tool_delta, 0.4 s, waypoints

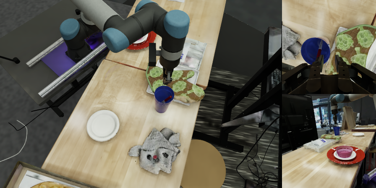R 105 689 428, -1 100 -6, 3 6 100, 26. Camera 900, 0 89 46, 100 0 0

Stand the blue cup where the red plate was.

R501500570500500500499
